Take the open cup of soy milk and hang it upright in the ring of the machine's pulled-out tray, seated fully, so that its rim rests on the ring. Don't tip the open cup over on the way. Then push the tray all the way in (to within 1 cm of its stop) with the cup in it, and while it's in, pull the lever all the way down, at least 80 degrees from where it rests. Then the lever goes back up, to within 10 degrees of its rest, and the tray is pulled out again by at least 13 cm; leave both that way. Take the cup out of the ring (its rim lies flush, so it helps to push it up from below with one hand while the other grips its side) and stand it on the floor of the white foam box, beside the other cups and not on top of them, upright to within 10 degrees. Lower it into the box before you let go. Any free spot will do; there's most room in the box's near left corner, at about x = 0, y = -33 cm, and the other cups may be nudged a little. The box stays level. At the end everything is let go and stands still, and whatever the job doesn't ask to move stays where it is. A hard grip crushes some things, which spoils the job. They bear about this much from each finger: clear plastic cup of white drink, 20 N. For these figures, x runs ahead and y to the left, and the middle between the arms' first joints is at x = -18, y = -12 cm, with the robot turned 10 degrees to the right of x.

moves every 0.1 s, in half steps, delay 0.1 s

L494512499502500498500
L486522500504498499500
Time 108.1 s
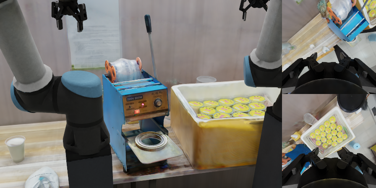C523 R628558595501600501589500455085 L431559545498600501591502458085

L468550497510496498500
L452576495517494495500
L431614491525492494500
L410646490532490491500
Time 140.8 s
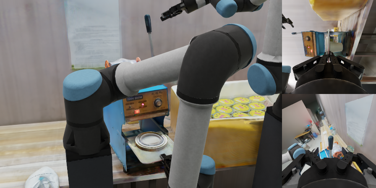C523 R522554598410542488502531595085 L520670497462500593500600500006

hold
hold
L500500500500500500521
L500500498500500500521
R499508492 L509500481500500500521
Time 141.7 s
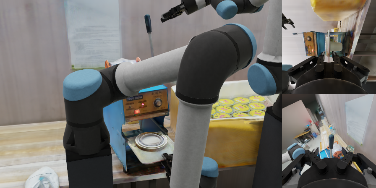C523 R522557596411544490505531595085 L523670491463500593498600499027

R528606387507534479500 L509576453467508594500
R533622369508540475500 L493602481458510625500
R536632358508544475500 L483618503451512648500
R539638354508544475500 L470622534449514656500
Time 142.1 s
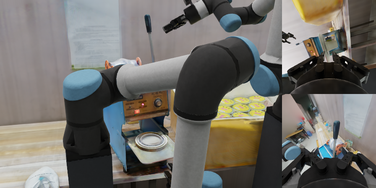C523 R525570582415552504521527594085 L524679485466499594458590486027

R540640350508544475500 L462620559451514658500
R542642351508544477500 L452598602460516641500
R544642351508544477500 L444576635468516625500
R543644353507542479500 L438552660476516603500
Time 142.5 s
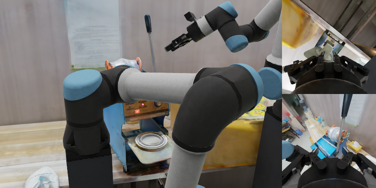C523 R529588564423561520540521589085 L520692493473498596413544477027

R545646353507542479500 L434536674482516588500
R539648356507540481500 L440522663487512571500
R535650356507538483500 L445516645491510555500
R518654359506536485500 L457506617496508538500
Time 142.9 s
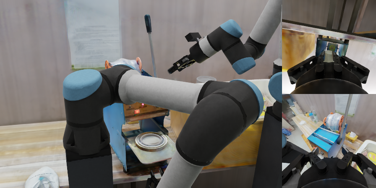C523 R533606546434567534556514582085 L514696512480497598402510481027

R505658363506534485500 L467498596498504524500
R480660369508532487500 L475484567498502514500
R459660376510530489500 L483474546499500506500
R437658383511526492500 L488458526
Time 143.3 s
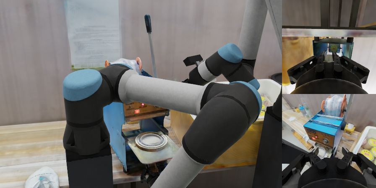C523 R533625530444570544568508573085 L511695522482496598402500482027

R420658390511524494500 L492444513
R418644402511520496500 L497434506
R420630415511516496500 L498426502
R436602433509512497500 L498428500
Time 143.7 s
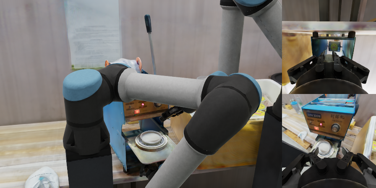C523 R524643518450569552575503567085 L511688523482497598402500482027

R451576450507510497500 L498434500
R468550469504506499500 L498452502
R481530481 L496468501
R489516490 L495482503
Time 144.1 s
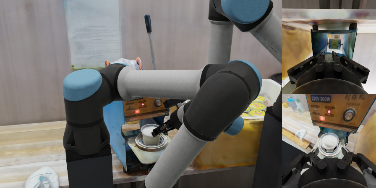C523 R518652512453568556577501564085 L511681522482497598402500482027

R494508497 L495492503
R496504499 L495496503
L495498503
L495500503
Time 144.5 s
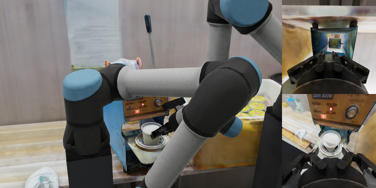C523 R517653512453568556577501564085 L511680523482497598402500482027

L495500503
hold
hold
hold
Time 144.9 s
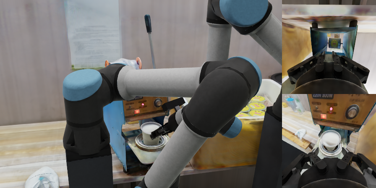C523 R517653512453568556577501564085 L510680523482497598402500482027

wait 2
R497504506
R492508511
R480522527
R469532542
R462542551
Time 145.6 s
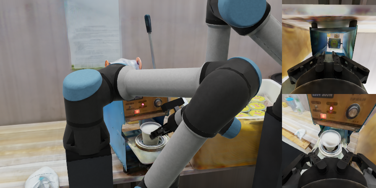C523 R516654513453568556577501564085 L510680523482497598402500482027

R457548554
R462544547
R469538540
R477530531
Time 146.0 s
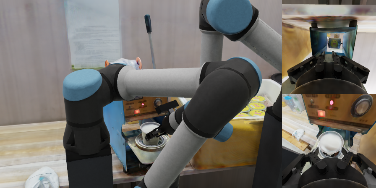C523 R511660519453568556577501564085 L510680523482497598402500482027

R482524524
R487516516
R492510511
R495504505
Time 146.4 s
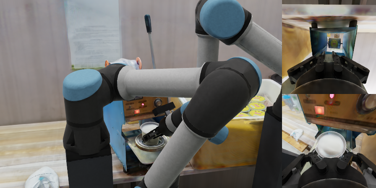C523 R510662522453568556577501564085 L510680523482497598402500482027

R497502504
hold
hold
R497500504500502500489
R497500504500502498489
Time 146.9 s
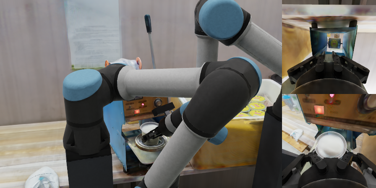C523 R509663522453568556577501564085 L510680523482497598402500482027

R497494504500500498489
R500486502
R500474498502500500500
R503466496504500503500
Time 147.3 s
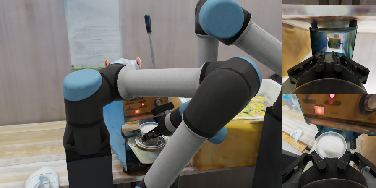C523 R509662522453568556577500564073 L510680523482497598402500482027

R503446492505500505500
R506430489507500507500
R506410485507500505500
R507396483505500505500
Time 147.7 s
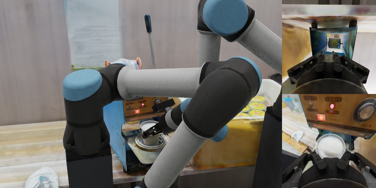C523 R509656521452566558577500564073 L510680523482497598402500482027

R506404485
R506416487
R505442491
R505462493
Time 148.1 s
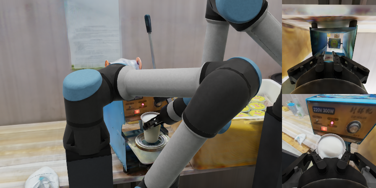C523 R510646520452565559577500564073 L510680523482497598402500482027

R503476494
R503486496
R503490496
R502494498
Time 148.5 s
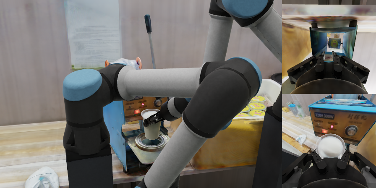C523 R510643519451565559577500564073 L510680523482497598402500482027

R502496498
hold
hold
hold
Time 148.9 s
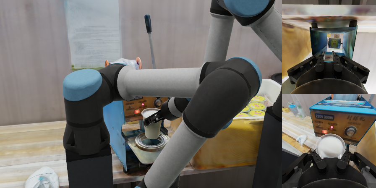C523 R511642519451565559577500564073 L510680523482497598402500482027

hold
R500490500 L504506490
R501478496 L507514481
R506446489500486500500 L516524452500500500540
R511418483500474500500 L520532424500500502540
R518400476500446500500 L525530391500500502540
R525388471500424500500 L527528365502500502540
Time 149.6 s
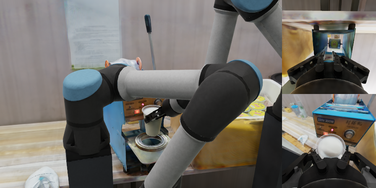C523 R511636517448565555573500569073 L513683517482497598402500482038

R532390475500406502500 L530524345502500502540
R538394478502394502500 L530520333502500500533
R546400491501388504500 L530518335500500500520
R553406500501386504500 L529516341500500500518
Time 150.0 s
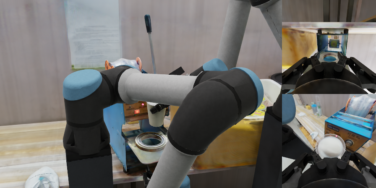C523 R515624515431566530541501591073 L516686498483496598402500483075

R564414518501386504500 L523512368500500500510
R572418533501386504500 L518510396
R582432547501394506500 L511506431
R590442559499402506500 L506504459
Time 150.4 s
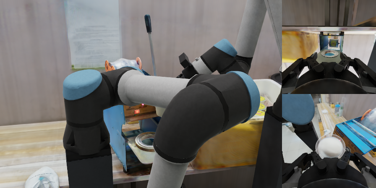C523 R523614518426567495494500600074 L519687483483496598401500483084

R597456564497418508500 L504502476
R603466569497430508500 L502502488
R610478574497440508500 L501500494
R618486577497448506500
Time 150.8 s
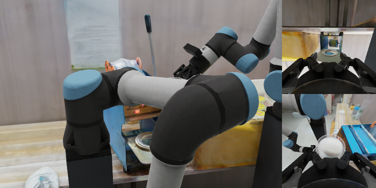C523 R534610525431566471462500592074 L520688481483496598401500483084

R636496586497452506500
R653502597497454506500
R672514606497456506500
R687522612497458506500
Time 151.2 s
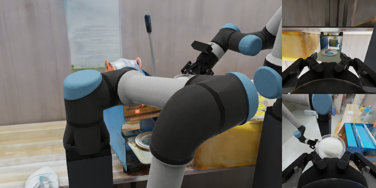C523 R547611534437566460447501585074 L520687480483496598402500483084

R689540611497460506500
R686556606497462506500
R660582590497468506500
R630604573497476506500
